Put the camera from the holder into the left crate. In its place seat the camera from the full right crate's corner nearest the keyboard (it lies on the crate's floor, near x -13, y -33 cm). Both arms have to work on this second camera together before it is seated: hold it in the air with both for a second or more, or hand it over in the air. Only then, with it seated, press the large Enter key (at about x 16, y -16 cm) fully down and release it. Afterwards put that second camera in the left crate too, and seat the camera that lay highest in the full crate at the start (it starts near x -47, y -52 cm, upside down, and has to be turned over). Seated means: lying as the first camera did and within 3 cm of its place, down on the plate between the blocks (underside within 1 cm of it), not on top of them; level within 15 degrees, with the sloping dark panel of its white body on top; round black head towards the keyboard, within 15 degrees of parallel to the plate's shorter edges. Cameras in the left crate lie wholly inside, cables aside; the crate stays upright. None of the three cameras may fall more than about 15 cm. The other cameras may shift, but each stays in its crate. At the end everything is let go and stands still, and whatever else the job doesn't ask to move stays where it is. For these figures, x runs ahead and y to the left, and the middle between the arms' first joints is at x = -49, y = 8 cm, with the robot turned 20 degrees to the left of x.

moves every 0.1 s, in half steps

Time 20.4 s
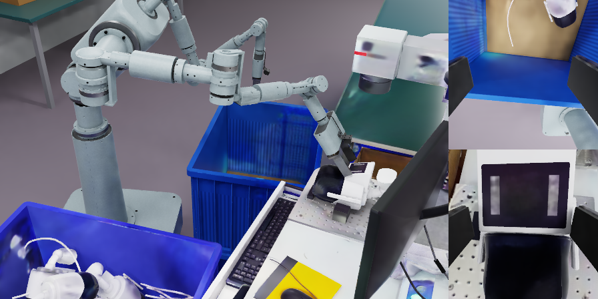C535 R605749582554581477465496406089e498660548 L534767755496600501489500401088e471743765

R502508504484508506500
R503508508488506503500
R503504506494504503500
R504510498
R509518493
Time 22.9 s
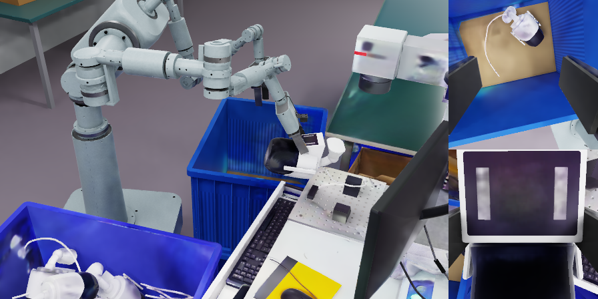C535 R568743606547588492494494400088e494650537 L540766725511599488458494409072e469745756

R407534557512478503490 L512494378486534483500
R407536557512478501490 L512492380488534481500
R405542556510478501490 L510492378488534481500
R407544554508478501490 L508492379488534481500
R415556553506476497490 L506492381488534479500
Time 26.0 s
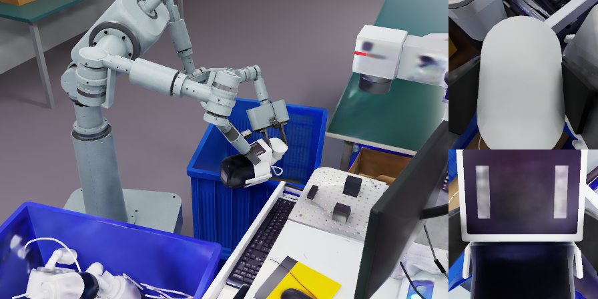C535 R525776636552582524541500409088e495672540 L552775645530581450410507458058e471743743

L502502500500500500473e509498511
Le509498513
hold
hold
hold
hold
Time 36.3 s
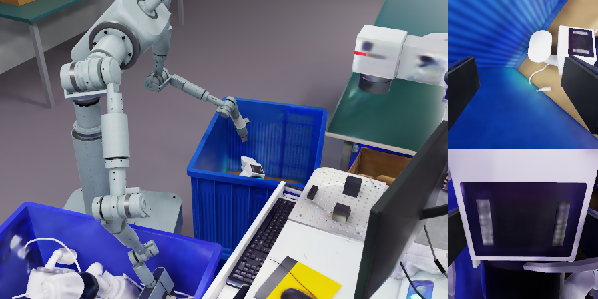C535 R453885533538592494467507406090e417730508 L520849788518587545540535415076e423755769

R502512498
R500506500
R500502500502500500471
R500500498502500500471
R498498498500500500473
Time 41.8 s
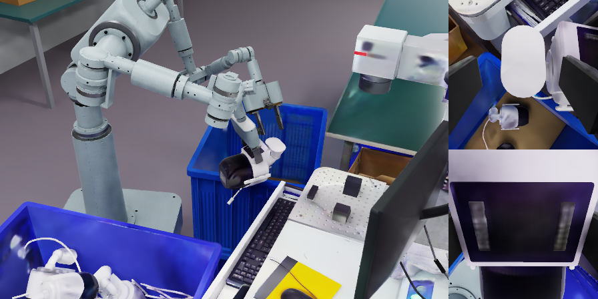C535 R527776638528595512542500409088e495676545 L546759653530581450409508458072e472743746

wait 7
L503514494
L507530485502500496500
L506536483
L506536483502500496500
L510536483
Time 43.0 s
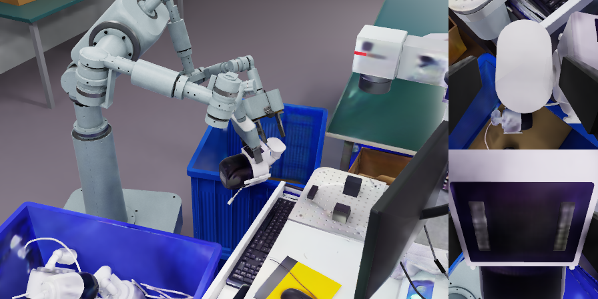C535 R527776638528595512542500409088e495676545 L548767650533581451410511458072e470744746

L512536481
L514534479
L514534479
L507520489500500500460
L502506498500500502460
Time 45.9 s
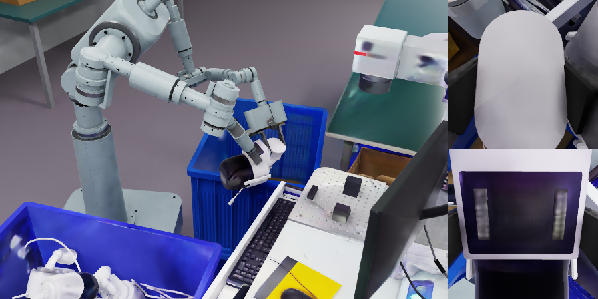C535 R527776637548585522541500409090e493679538 L550776646532581452410512459058e471743745

R485508493512498477500
R489506495505500487471
R494504499500500498471
R498500500500500500474
R500500498500500500473
R500500500500498500473
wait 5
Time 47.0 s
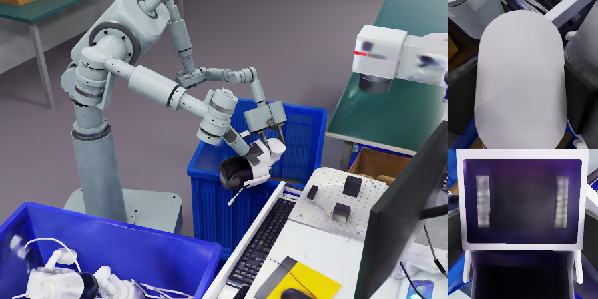C535 R525776637555580525541501409088e490683535 L550776645532581452409511459058e471743745

L500500498500500500519
L500500500500500500519
L500498500500500500510
L498498502
L490476517
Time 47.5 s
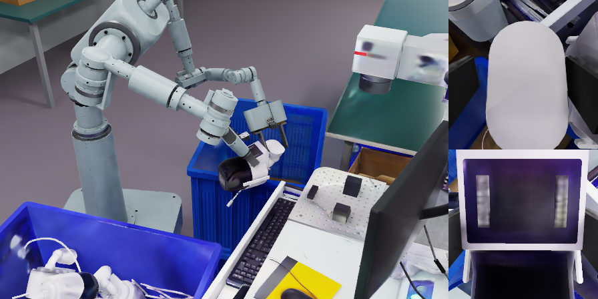C535 R524777636554580525542500409088e490683535 L550775645532581451410511459077e471743745

L481454530
L478448542
L475448553
R521460490500512500490 L474452563
R540418478500526502490 L475452569
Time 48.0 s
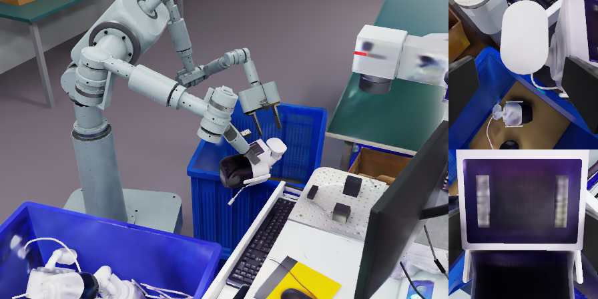C535 R525774635555581523538500408088e491682535 L544761657533581451410511459077e470744752

R558404472500528500490 L475452571
R567410467500528500490 L475452571e484508520
R578424456498528500490 L486474540e484508498
R587436449498528498490 L497496506
R591446443498528498490
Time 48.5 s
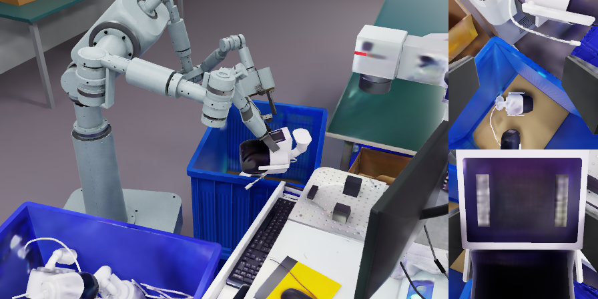C535 R547751623558581505509499400088e493669534 L539752671533581451410511458077e467746756

R593454441498528500490
R592462437498526500490
R594468434498524500490 Le492502485
R594478432500524502490 Le492504483
R594484432500524502490
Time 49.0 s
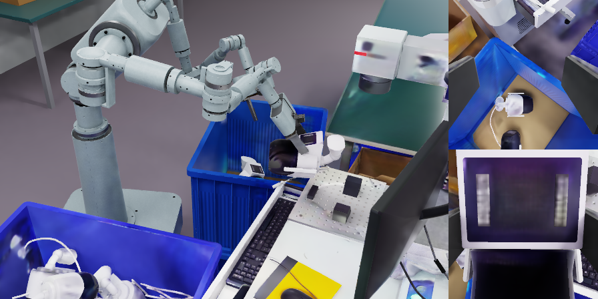C535 R572743605557582489485497401088e493664535 L539752670533581451410511458077e466747755

R591490429500522500490e505490512
R591494429500520500490
R591500429502520500490
R591504429502520498490
R578522438502518498490
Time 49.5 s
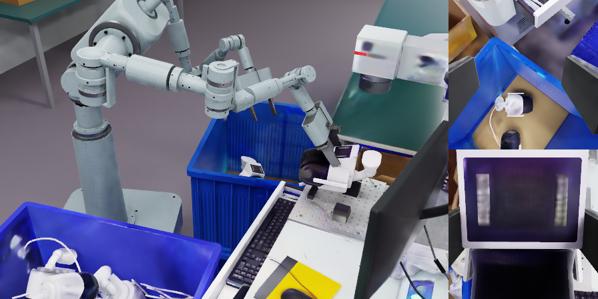C535 R595742587554581480468498405088e495664538 L539752670533581451410511458077e466747755

R565536447502514498490
R541542466502508498490
R522544480502506498490
R511534489
R504524496
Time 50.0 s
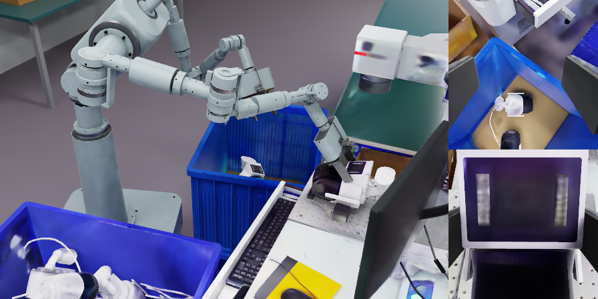C535 R606752578554581477460501408088e496670543 L539752670533581451410511458077e466747755

R502518498
R502518498
R502510498
Le497502490
Le497502490
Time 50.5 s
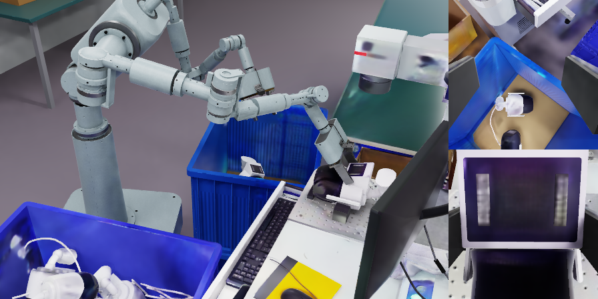C535 R607754578555580478460502408088e496672544 L539752670533581451410511458077e466747754

hold
hold
hold
R500502500498500500514
hold
R500500500
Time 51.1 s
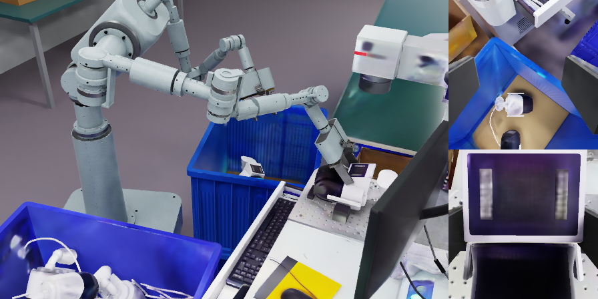C535 R608754578555580477460501408091e496672545 L539752670533581451410511458077e465747754

R498498500
R496494502
R494490503
R482478502502500500500
R472468503
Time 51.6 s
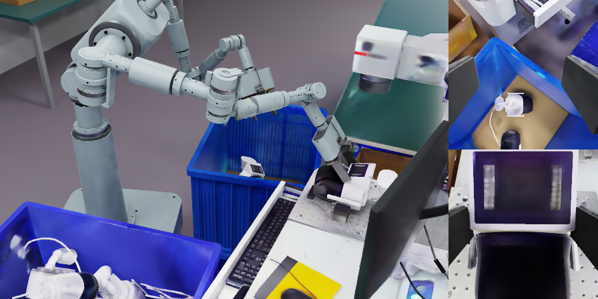C535 R604751580555580478461502408090e495670541 L539752670533581451410511458077e465747753

R459466494504500500500
R447466489506498499500
R433478473508498501500
R422490464512496501500
R411510453512496501500
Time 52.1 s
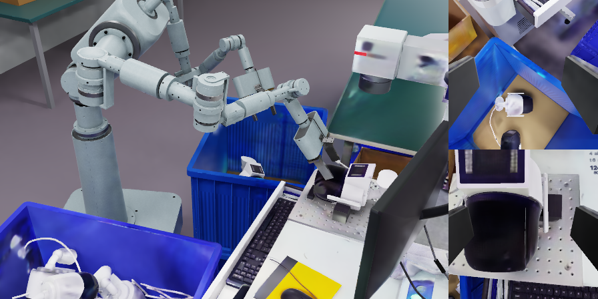C535 R587746574555582486463509408090e486666521 L539752670533581451410511458077e465747753

R404526447510498501500
R406542449508498501500
R411556451506496503500
R413564452506496503500
R413568456506498503500
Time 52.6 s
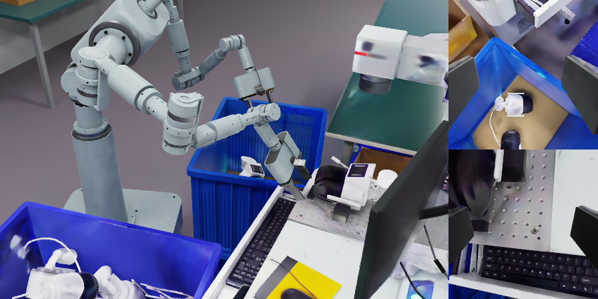C535 R563759562554584495466516407090e469668500 L539752670533581451410511458077e465747753

R411570459
R411568459504498504500
R416572460506498503500
R419578458504500504500
R444582465
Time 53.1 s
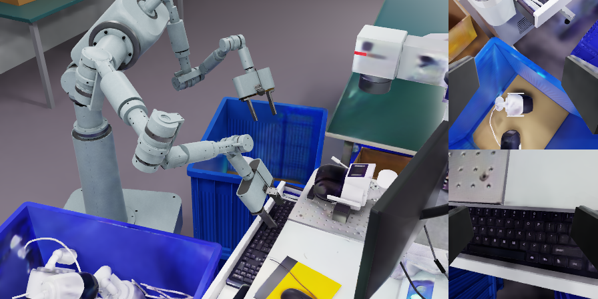C535 R542778552552585500467520408090e454673489 L539752670533581451410511458077e465747753

R469584471502500504500
R484572481
R497556486
R499530494
R498508500
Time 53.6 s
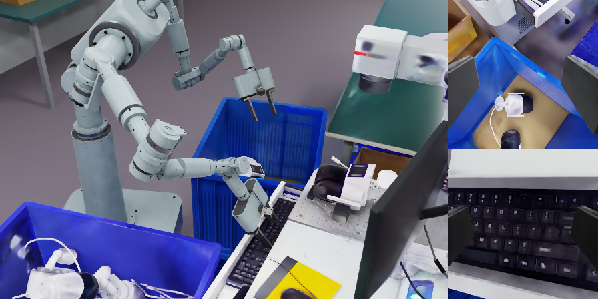C535 R539792548551586500467520408090e452679489 L539752670533581451410511458077e465747753

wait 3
R502502498
R502504500
R500506500500498498500
R498506500
R500506498
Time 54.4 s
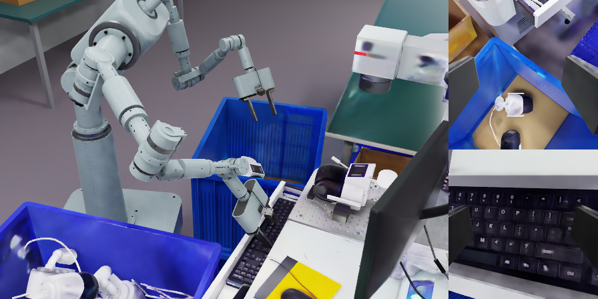C535 R539793549552585501468520407090e452679489 L539752670533581451410511458077e465747753

R502506498
R500504498
R500504500
R500506500
R498506500
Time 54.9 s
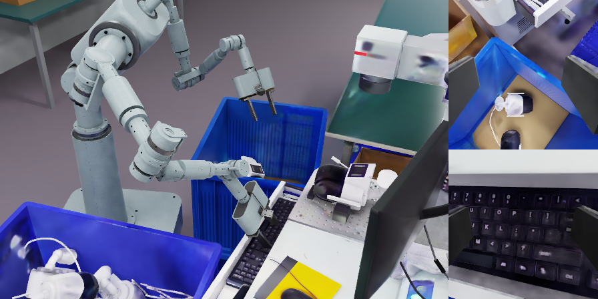C535 R539795548552585501468520407090e452680490 L539752670533581451410511458077e465747753

R500506500
R500506500
R498506500
R500506500
R500506500
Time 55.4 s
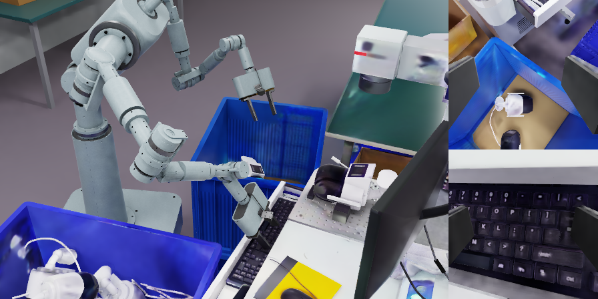C535 R539796548552585501468520407090e452681490 L539752670533581451410511458077e465747753

hold
R500504500
R500506500
R498506500
hold
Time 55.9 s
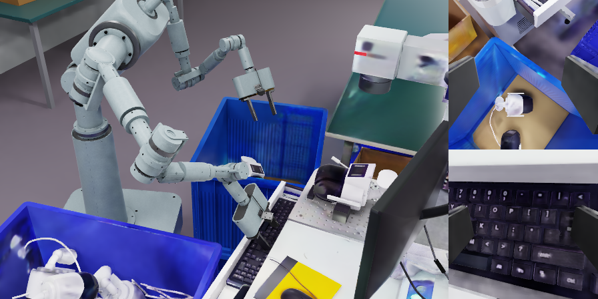C535 R540797548552585501469520407090e453681490 L539752670533581451410511458077e465747753

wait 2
R500498500
R498496500
hold
R500476504
R501454508
R508432517498500498500
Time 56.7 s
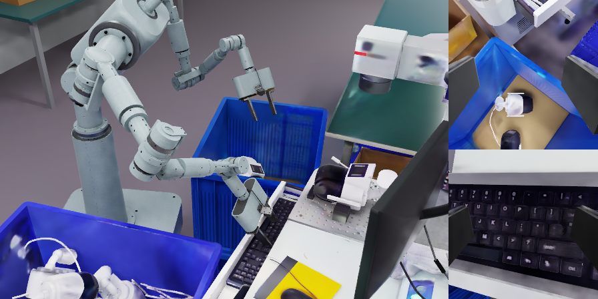C535 R539793549552586501468521407090e452679489 L539752670533581451410511458077e465747753

R515416525
R534412535498500496500
R552410541493500495500
R569418545495500494500
R581426542495498494500
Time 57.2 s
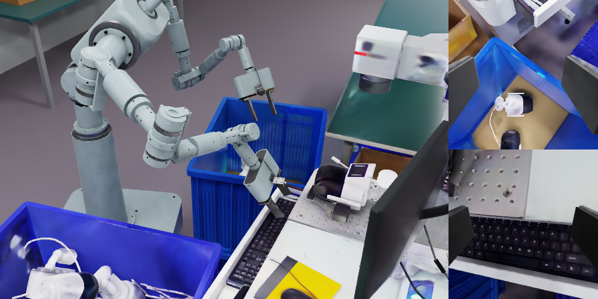C535 R549770558554584498468518407090e460672493 L539752670533581451410511458077e465747753

R584430538495498494500
R586432540497500494500
R586434538497500494500
R586436538
R590442539500500496500
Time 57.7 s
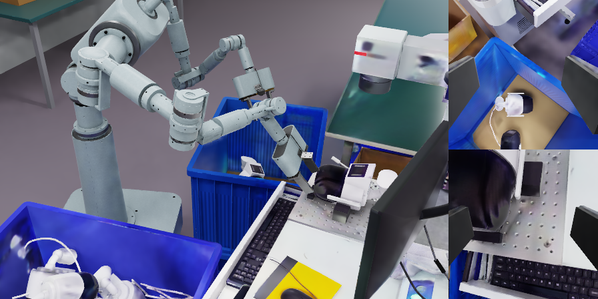C535 R572753567557582495469516406090e474667505 L539752670533581451410511458077e465747753

R594444539
R590460537498500498500
R586476536
R565494528496502500500
R548506521
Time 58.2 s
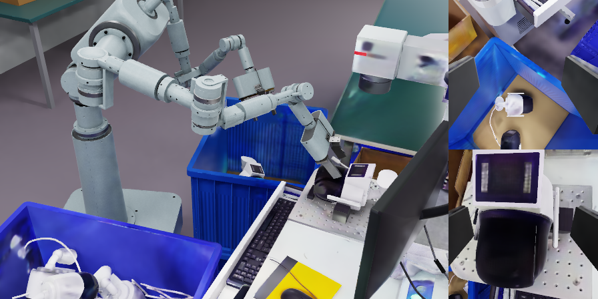C535 R596744576559580492468514406090e487666522 L539752670533581451410511458077e465747753

R534510517496502500500
R521512510
R511506507
R502502502
hold
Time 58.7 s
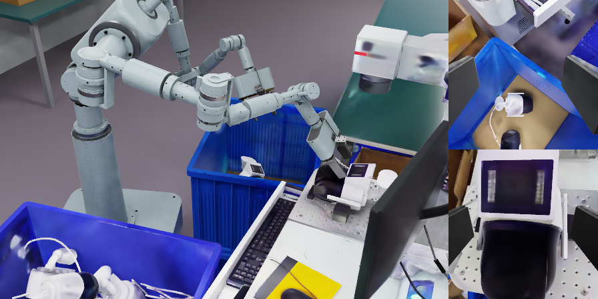C535 R600745578558581490467512406090e490668528 L539752670533581451410511458077e465747753

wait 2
R512510497502500502500
R524520496502500504500
R520516500
R513512507
R507508511498500502500
